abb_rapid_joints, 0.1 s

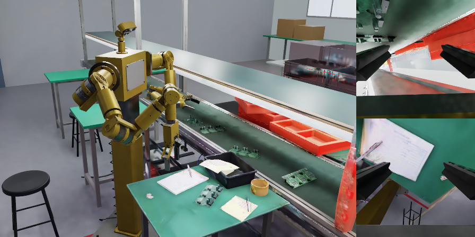R joints -47 42 86 -98 57 134 32, 440 -445 106, 1 4 -100, -6 -100 -4, 91. L joints -105 -103 -62 -113 106 -133 116, 284 487 105, 96 0 -30, 7 97 23, 91. Camera 940 -1737 853, -32 88 -34, 94 34 0
T_ROB_R: MoveAbsJ [-46.9,41.8,85.7,-98.0,57.4,133.7,32.1], vmax, fine, tool0;
T_ROB_R: g_MoveTo 91.0;
T_ROB_L: MoveAbsJ [-105.4,-103.0,-62.1,-113.3,106.2,-132.9,116.2], vmax, fine, tool0;
T_ROB_L: g_MoveTo 91.0;

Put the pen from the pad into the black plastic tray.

T_ROB_R: MoveAbsJ [-46.9,44.8,84.9,-93.1,56.9,130.3,40.9], vmax, fine, tool0;
